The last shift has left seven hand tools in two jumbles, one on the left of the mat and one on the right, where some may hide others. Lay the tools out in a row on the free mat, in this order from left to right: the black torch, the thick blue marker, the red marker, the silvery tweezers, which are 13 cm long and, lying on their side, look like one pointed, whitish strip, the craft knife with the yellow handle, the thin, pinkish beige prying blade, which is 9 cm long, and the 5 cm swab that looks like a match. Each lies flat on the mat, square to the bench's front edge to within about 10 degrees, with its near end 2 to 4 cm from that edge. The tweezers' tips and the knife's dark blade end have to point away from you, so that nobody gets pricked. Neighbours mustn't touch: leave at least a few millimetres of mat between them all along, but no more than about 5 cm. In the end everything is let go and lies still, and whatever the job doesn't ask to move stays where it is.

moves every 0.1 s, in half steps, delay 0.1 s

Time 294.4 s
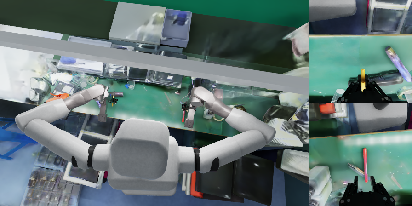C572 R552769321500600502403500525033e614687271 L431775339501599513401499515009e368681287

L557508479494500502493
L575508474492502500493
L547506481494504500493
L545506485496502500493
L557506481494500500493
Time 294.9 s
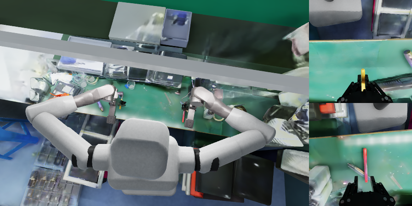C572 R552769321500600502403500525033e614687271 L444776334500600508401499515009e374684296

L573508474492504500493e551492555
L545506485e536482540
L541504488496502502493
L555504483494500502493
L571506478494502500493
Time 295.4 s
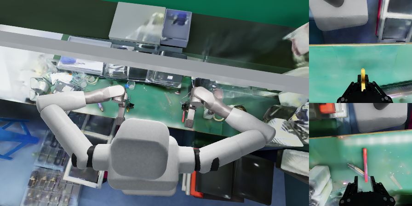C572 R552769321500600502403500525033e614687271 L456777330500600503401499516009e382683305

L547506485e544482534
L545506484496502500493e548476533
L553504485494502504493
L569506478494502502493
L543504488
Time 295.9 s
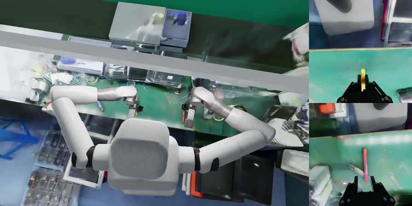C572 R552769321500600502403500525033e614687271 L472779324499600497401499517009e397681315

L539508486496502500493e549480521
L543510486494500500493e557476523
L543508490
L536508492498500502493
L520516493
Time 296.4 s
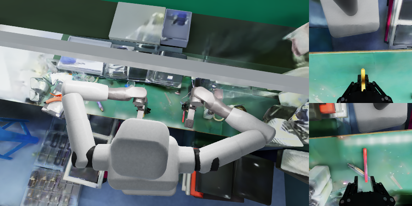C572 R552769321500600502403500525033e614687271 L482780321498600494401499517009e408679320

L508522498e524488507
L502522498e520484505
L498518502
L500512502
L502508500
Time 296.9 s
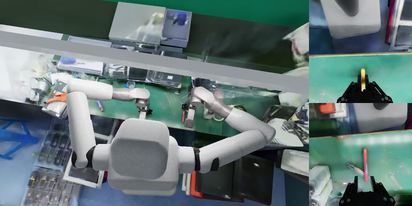C572 R552769321500600502403500525033e614687271 L484784320498600493402499517009e414678322

L502508500
L500510498e512490503
L500510498e512488503
L498508502
L500508502
